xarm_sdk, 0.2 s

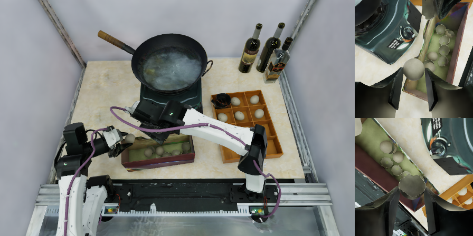R 196 66 212, 39 30 -87, 83 -53 18, 41. L 173 197 198, 50 -79 -34, -86 -45 -23, 40. Camera -154 -25 959, 48 3 -88, 0 -100 -4
right.set_servo_cartesian([196.3, 65.9, 211.6, 168.4, -27.2, 62.6])
right.set_gripper_position(399)
left.set_servo_cartesian([173.5, 197.1, 198.1, -145.7, -65.9, -94.3])
left.set_gripper_position(389)

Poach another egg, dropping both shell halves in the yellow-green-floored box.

right.set_servo_cartesian([184.1, 56.3, 177.1, 167.1, -20.5, 60.7])
right.set_gripper_position(292)
left.set_servo_cartesian([162.4, 198.4, 183.5, -150.2, -66.6, -90.7])
left.set_gripper_position(281)
